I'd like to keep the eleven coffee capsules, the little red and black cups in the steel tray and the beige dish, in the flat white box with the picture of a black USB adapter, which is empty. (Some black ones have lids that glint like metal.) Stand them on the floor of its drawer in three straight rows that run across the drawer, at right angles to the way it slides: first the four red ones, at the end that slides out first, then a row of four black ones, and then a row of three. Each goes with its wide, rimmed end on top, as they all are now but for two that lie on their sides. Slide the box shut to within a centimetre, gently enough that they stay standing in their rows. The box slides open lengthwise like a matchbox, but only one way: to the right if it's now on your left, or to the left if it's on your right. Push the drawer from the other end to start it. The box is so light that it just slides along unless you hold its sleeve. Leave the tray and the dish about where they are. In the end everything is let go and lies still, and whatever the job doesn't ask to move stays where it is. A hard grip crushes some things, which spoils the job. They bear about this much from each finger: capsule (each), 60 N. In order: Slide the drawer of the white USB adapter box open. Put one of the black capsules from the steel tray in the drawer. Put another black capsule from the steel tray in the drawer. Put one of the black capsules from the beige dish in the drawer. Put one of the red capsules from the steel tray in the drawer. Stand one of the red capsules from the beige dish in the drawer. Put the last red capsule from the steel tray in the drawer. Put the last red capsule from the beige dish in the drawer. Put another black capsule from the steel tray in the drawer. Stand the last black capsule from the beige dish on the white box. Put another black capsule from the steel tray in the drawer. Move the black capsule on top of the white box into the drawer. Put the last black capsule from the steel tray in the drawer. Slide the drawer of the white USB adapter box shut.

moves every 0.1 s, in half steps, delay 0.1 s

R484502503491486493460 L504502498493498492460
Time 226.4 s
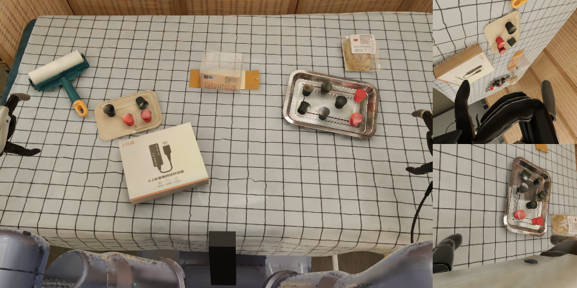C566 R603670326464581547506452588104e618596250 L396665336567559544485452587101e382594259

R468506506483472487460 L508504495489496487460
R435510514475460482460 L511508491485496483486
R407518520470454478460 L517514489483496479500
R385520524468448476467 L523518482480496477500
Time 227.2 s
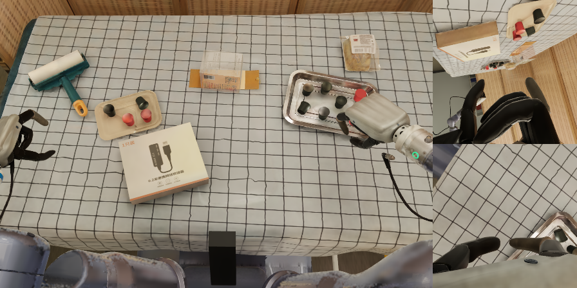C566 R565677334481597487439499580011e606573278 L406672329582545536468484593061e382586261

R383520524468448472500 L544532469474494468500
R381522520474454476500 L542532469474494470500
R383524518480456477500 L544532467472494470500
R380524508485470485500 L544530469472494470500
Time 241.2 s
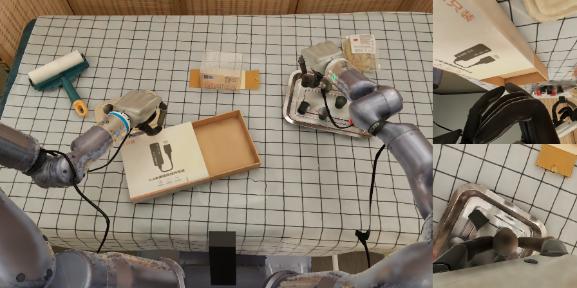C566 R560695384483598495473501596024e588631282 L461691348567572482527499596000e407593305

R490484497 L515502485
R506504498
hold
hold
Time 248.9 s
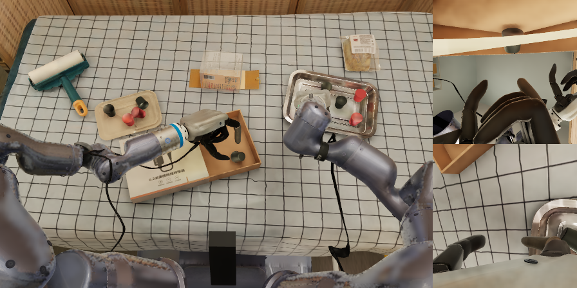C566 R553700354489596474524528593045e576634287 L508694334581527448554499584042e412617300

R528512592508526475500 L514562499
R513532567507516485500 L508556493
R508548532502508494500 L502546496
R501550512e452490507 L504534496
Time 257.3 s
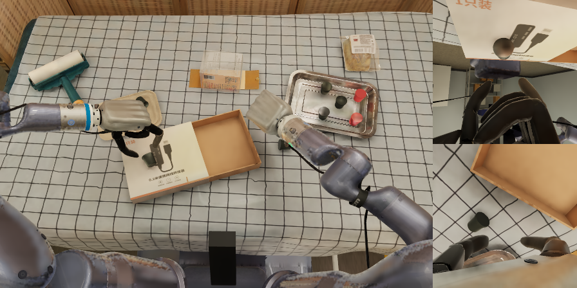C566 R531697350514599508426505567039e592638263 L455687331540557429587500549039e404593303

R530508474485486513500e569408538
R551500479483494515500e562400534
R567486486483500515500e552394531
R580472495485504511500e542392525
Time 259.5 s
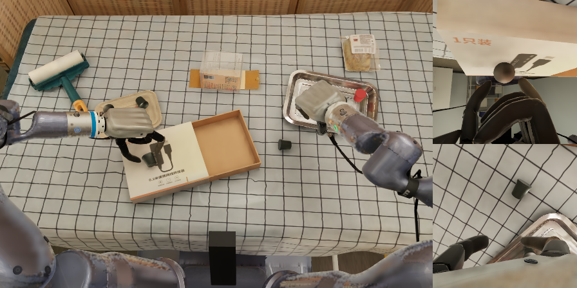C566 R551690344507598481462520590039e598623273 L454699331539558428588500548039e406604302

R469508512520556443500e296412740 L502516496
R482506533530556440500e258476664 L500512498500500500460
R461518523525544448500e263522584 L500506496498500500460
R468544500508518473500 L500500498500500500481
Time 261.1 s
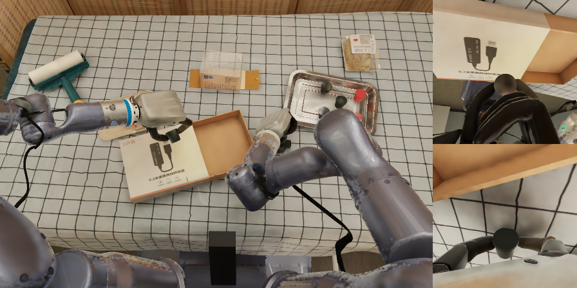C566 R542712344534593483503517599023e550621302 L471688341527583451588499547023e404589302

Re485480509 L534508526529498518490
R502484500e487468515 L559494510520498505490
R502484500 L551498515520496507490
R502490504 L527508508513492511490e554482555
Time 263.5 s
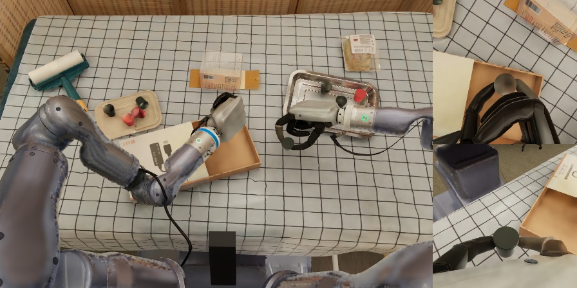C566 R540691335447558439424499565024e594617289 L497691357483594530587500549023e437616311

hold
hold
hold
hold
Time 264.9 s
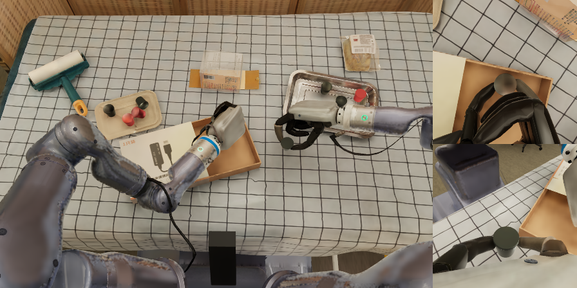C566 R540690334447558438424499565024e594617289 L497704357483594531587500549023e440625306

L500528496
L500514498498500498522
L500506498498500498522
L498502500500500500516
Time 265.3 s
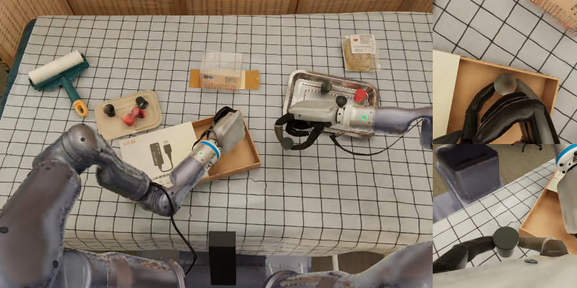C566 R540690334447558438424499565024e594617289 L497707357484594530587499549027e441627304

hold
hold
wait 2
L500488498
L500474498
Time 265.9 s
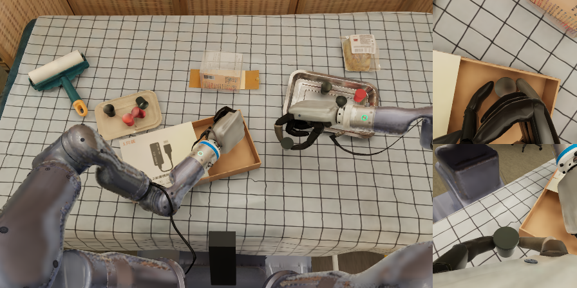C566 R540690334447558438424499565024e594617289 L497707356484594530587500549032e440627305

L496442506
L495420508
L451430517495492492510
L409452522487488487510
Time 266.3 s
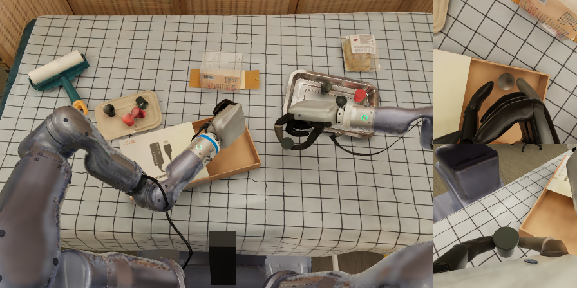C566 R540690334447558438424499565024e594617289 L496696356485595529587499549034e435619309

L380478528483482483507
L379494524478480477500
L375502522474478474500
L375500524472476472500
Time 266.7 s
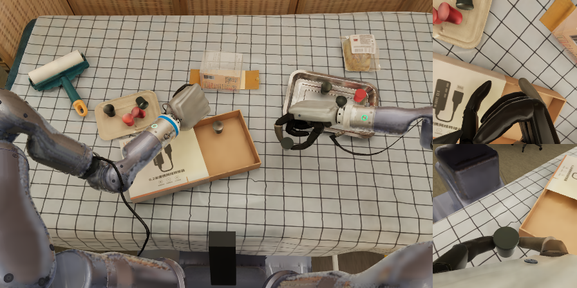C566 R540690334447558438424499565024e594617289 L474692361499599512579493561039e417607308

L375500526470474472500
L375500524470474472500
L373500524472476472500
L373502522472476474500
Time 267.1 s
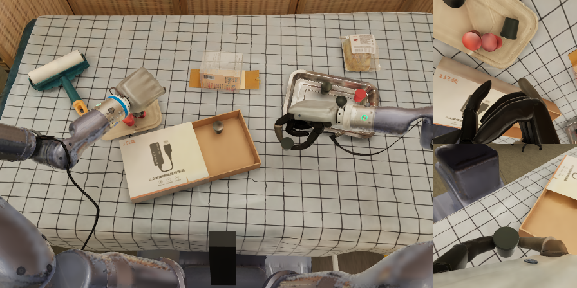C566 R540690334447558438424499565024e594617289 L449692365525596491563491577039e403597301

L381502522474480478500
L391500519477482480500
L421502511479486485500
L451502509483490487500
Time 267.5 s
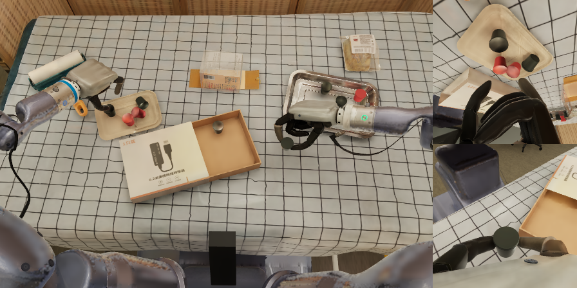C566 R540690334447558438424499565024e594617289 L426693369548585478546497589039e398593297

L484498507493496492500
L496502500
L504500500
hold
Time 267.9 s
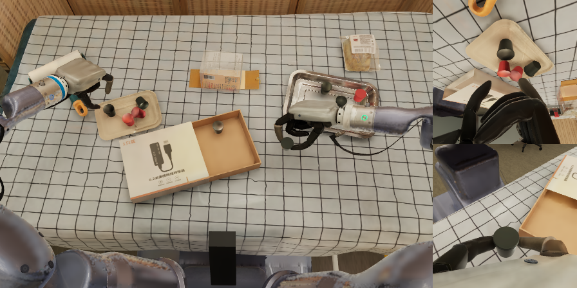C566 R540690334447558438424499565024e594616289 L422693370552582475543500590039e400593299

hold
R482500499 L502512500490502505500
R464500496 L502524500480502507500
R427500493 L502542502488502507500
R399500493 L500556502498502506500
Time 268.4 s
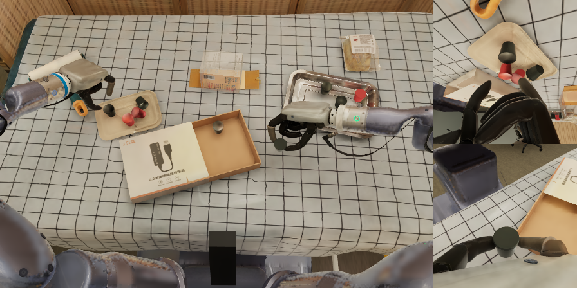C566 R532691334447558438424500565024e594614290 L422697371549581469543508590039e403595301

R377498488e484480525 L502558494
R373500490e470488532 L502548496
R381508486494502500490 L502536498
R387514487 L502528498
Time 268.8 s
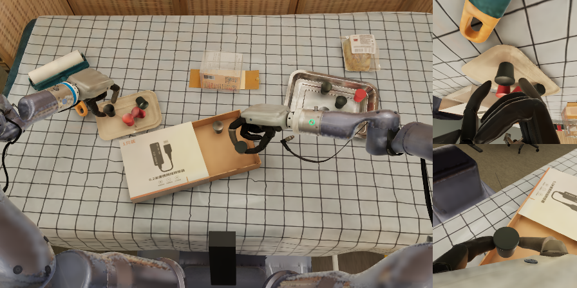C566 R506691331446557438424500565023e591614293 L422707370549582469543509590039e406604302

R427538493 L500514500500500500460
R466560496 L500506498500500500460
R494570500 L500500500500500500481
R496560494 L500500500500500500481
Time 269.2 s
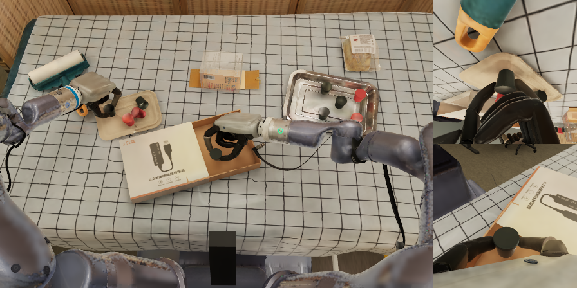C566 R497699331446557438425500566023e583621294 L422709370549582469543509590024e407607302

R498544496 L500500500500500500481
R498532496
R496516496500498500522 L500484500
R498506496500498500522 L500470500
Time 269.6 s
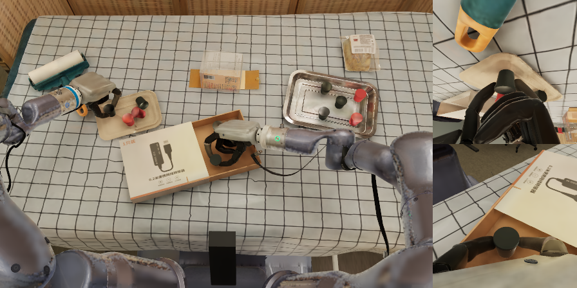C566 R497708331446557438425500566023e577627293 L422709370549581468543509590024e406605302

R498500498500500500514 L500432504
R500500498500500500505 L502404500
L537420478502504500490
L571452447502510500490
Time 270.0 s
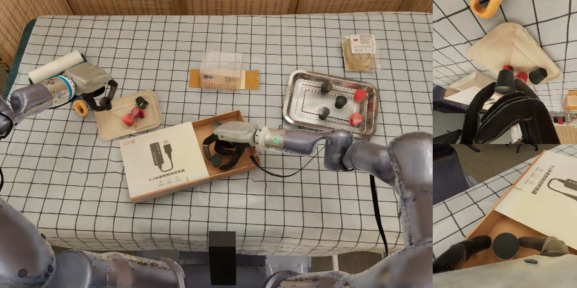C566 R496708330446557438424500565033e577627293 L424695368548582468544509589024e403592301

R500484500 L595480426498514496490
R500468500 L589488428498516498490
R506438506 L593494424498518498490
R515414509 L593496426498520496490
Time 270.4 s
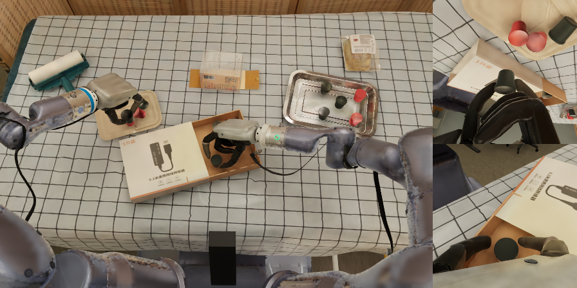C566 R496703330447557437424500565033e580624294 L443691353542582462556509582023e399584299

R555434538505510492510 L588496430498518496490
R594470562509520483510 L586496434500520498490
R615496573510528475506 L565496452498516498490
R613500569512532471500 L540498469498514498490
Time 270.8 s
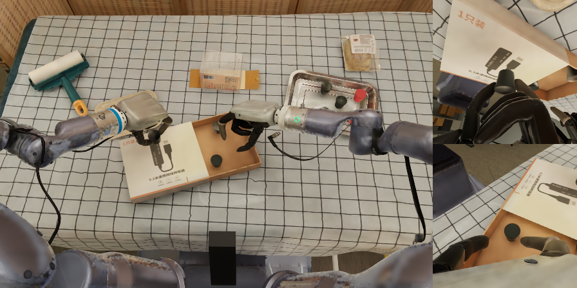C566 R509692339446564445430503572039e592612293 L461691339537582456568509573023e401584300

R611502569512536469500 L515498489500508500490
R613502571514538467500 L506500494
R613502569514540465500
R611502569514542465500
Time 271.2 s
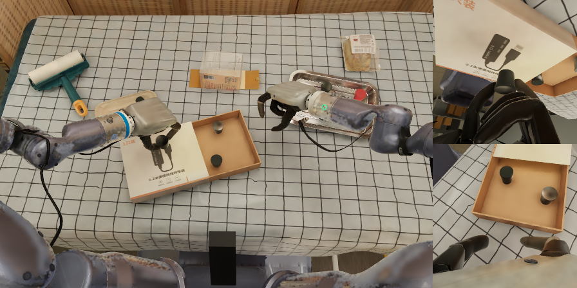C566 R536693355453583468456509589039e601610285 L464690337535581454571509570023e402584301

R611502569516542467500
R609502567516540467500e490570465
R604504563514536469500e476568478
R596504560512536475500
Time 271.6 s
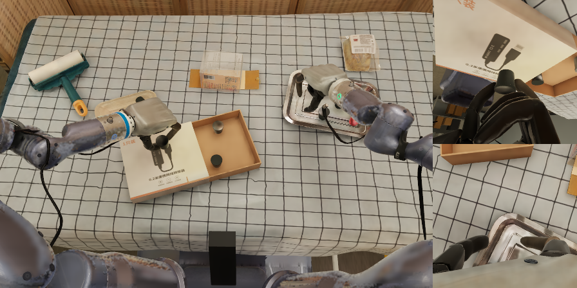C566 R556693368468594488480506598039e601618279 L464690337535582454571509570023e402584301

R573504543510530475500
R546500527505522480500
R513500513505512490500
R502500504504508498500e429586461
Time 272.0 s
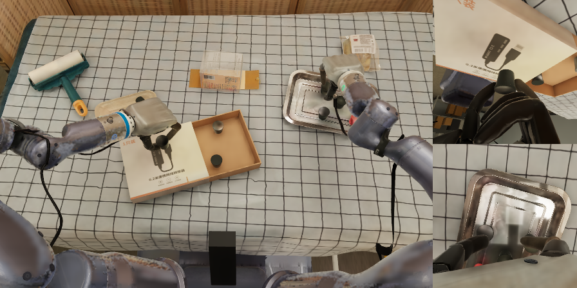C566 R570693376485599498498502600039e592631276 L464690337535582454571509570023e402584301

R494506496504508506500e454552473
R492504497503508508500e494508494
Re512490505
Re512488505
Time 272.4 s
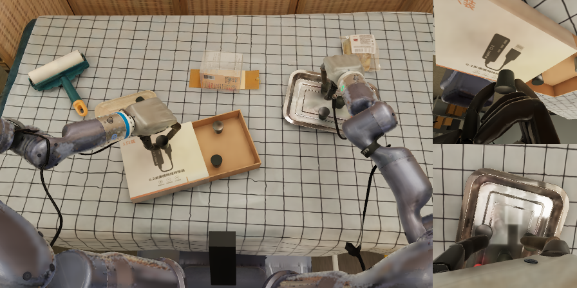C566 R569694376482598499501501600039e585640272 L464690337535582454571509570023e402584301

Re508494501
Re508494501
Re510492503
Re510492503
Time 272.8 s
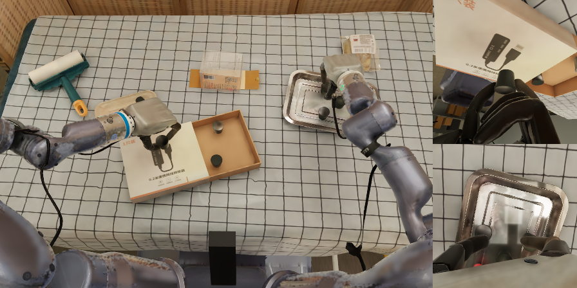C566 R569694376482598499500501600039e585639273 L464690337535582454571509570023e402584301

Re510490503
R516500503500500500500 L518500499
R530500504 L534500496
R571500511 L575500489
R597500518 L605500485
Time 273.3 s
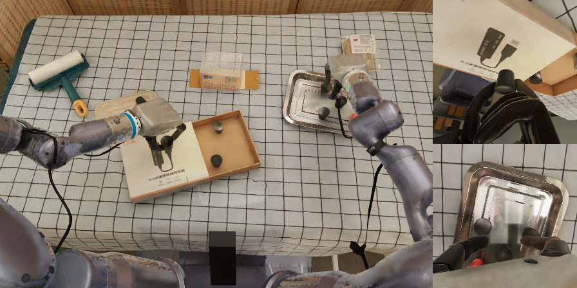C566 R574694377482598498500502600039e588637273 L469691336534582454572509569023e406585304

R616502520 L627498482
R612506521 L629500481
R575528515 L621508482
R543546509 L611514483
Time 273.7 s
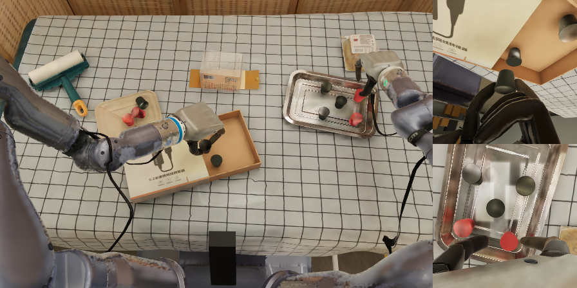C566 R595697380482598498501502600039e596628276 L493691333534582454572509569023e423590314

R510556503 L566540492
R502554504 L530560496
R494542502 L506566498
R496530502 L504558494
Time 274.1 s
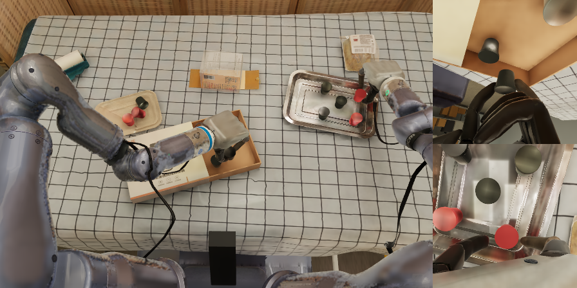C566 R599708380482598498501502600039e594626281 L505700332535582454571509570023e435599316

R498514504502500500460 L502544494
R498504502502500500460 L500534496
R498498502502500500484 L502516498500500498521
R500498500500500500484 L500506498498500498521
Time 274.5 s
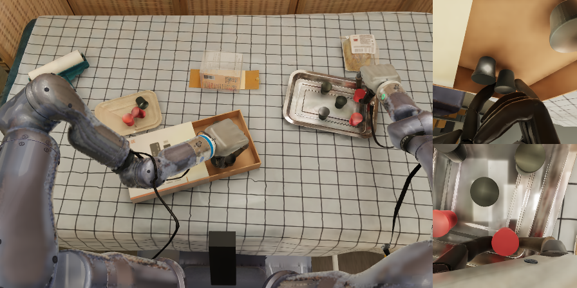C566 R599710381482598499501501600022e591627283 L505708331535582454571509569023e436607314

R498500500500500500484 L502502500500498500516e508496501
R502500502 L500500502500498500505e510496503
R500500502
hold
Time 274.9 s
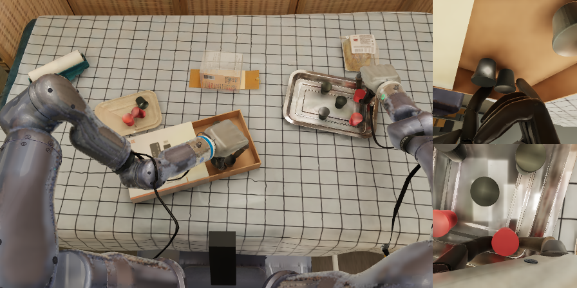C566 R599711380482598499501501600022e591627282 L505708331535581454571509570032e437607314

hold
R500482500
R500468500
R498432498 L500486500
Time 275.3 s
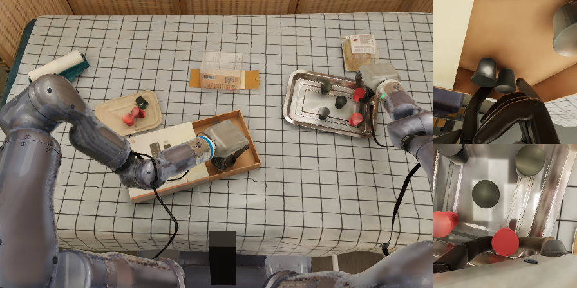C566 R598708381482598499500501600022e593628280 L505708331535581454571509570032e436606315

R493406492 L500472500
R458424471500496500490 L498444504
R422464443500492500490e506534437 L496422504
R397494429498488500490 L467432516500484500510
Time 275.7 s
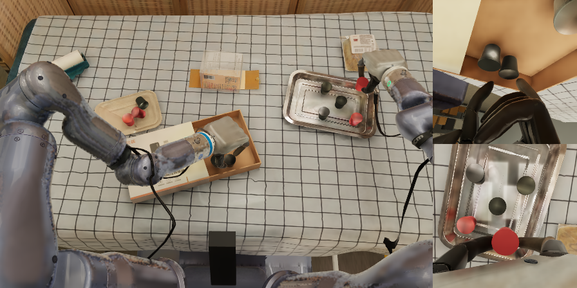C566 R591693377481598499498500600022e597630271 L505700330535581453571509569032e435601316

R397498429500484498490 L437454522498468500510
R393500429498482500490 L417480524496450502507
R395500429498482500490 L415494524496436502500
R393500429500482500490 L415502520492426503500
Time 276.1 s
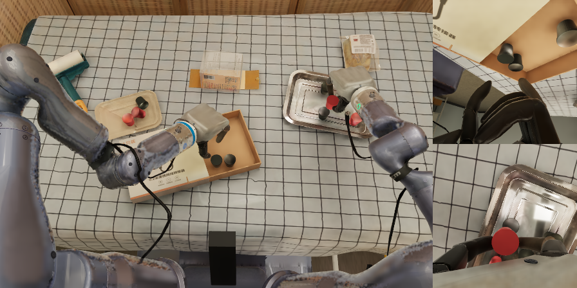C566 R569692362482598497486501599022e594638260 L492692334546581463550511586039e431594316

R393500429500482500490 L417504518492422503500
R397498433498482500490 L419502517492420503500
R404498438498482502490 L419502515492418503500
R431500454500486502490 L431502515492422503500
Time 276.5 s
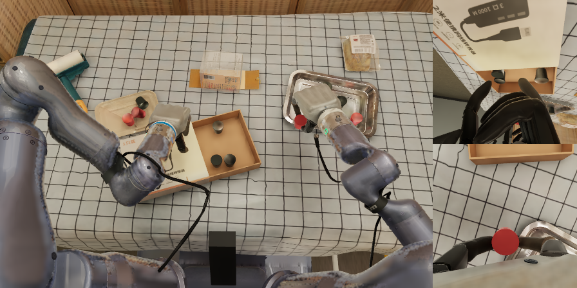C566 R548691349483598495473501596022e588644252 L475692339559580490495516599039e432600316

R456502471500488500490e487510485 L445504510492428503500
R481502487500494500490 L464502504492440501500
R492502495 L480500501494448500500
L492500499496472500500
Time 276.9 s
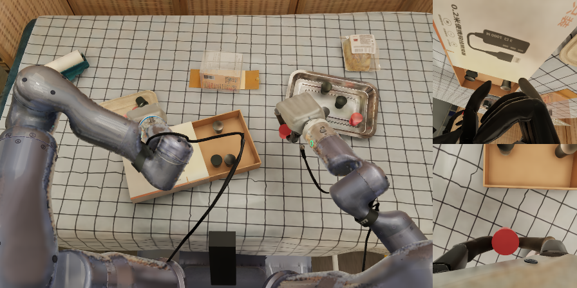C566 R540691343483598494467500594022e586645249 L465692341557581515449520584039e435604315

L500502496498494500500
hold
hold
hold
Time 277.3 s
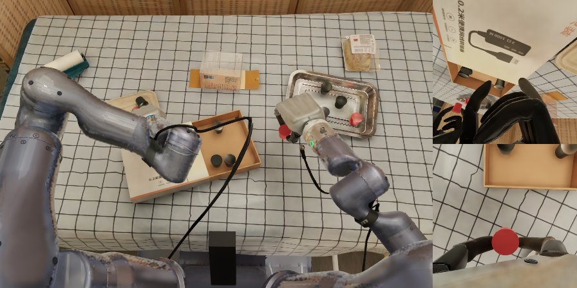C566 R540691343483598494467500594022e586645249 L464692341556581518443521579039e437605315

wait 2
R484500503500492500490 L489500513
R466500508500482500490 L478500528
R429500517500476500490 L450498561
R399500523500474498490 L431500585
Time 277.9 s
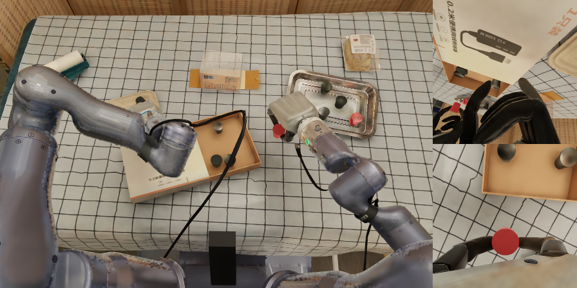C566 R535691345483598492459500591022e586644253 L461693345556581518444522580039e434604315

R381502524500474500490 L418498598
R385508524500476500490 L422502597
R427532517500486500490 L443524572
R462554509e475506512 L465546544
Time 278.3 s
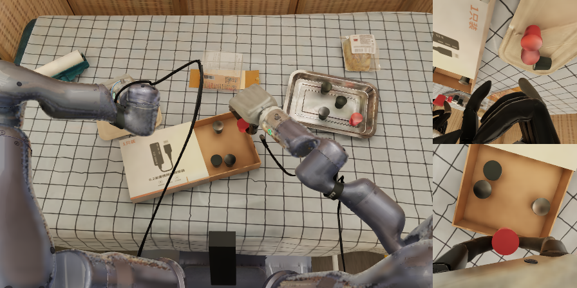C566 R513693349485598490444500583022e579645266 L445693364555581519443520579039e424600313

R490566503e484508497 L489562515
R494558500 L498562504
R498542498 L504552496
R500530500 L504538498
